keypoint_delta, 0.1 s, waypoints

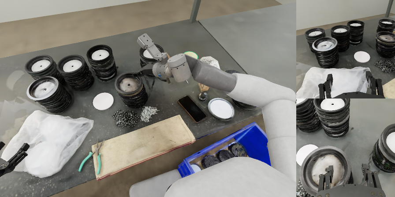R -42 499 486, -57 60 56, 69 0 72, 61. L -405 439 114, 7 26 96, 100 -3 -7, 72. Camera 714, 0 84 54, 100 0 0

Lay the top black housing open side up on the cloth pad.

R493534514516501517481501481
